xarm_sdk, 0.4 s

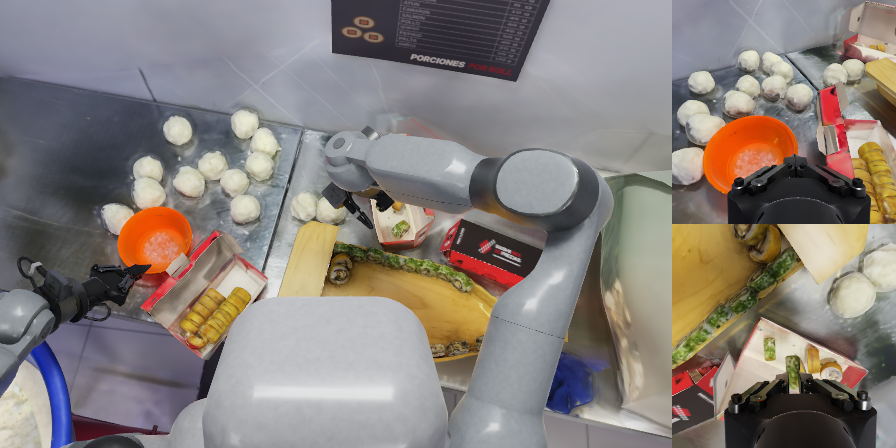R 555 -139 152, 23 -24 -94, 77 64 3, 13. L 409 345 146, 61 -46 -64, -60 -80 0, 0. Camera -22 -46 1253, 43 1 -90, 0 -100 -1
right.set_servo_cartesian([554.6, -139.3, 151.8, 178.5, 19.7, 129.3])
right.set_gripper_position(120)
left.set_servo_cartesian([408.7, 345.1, 145.8, 179.8, -49.9, -36.8])
left.set_gripper_position(0)

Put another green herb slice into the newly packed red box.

right.set_servo_cartesian([557.1, -148.7, 125.8, 178.2, 19.2, 129.2])
right.set_gripper_position(102)
left.set_servo_cartesian([408.7, 345.0, 146.0, 179.8, -49.9, -36.8])
